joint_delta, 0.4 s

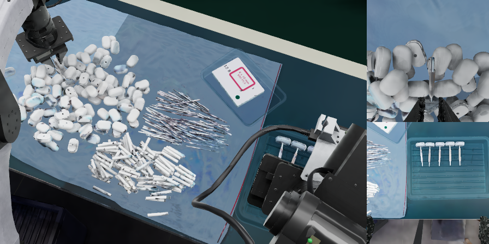R joints -14 77 100 -85 -6 -12, 273 -228 312, 48 -1 -88, -1 -100 1, 94. L joints 17 137 127 -80 0 -37, 439 320 67, -2 0 -100, 81 -59 -2, 15. Camera 66 -131 890, 38 15 -91, 37 -93 0

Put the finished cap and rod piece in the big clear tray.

R500500500500500500501 L498493471524504502499
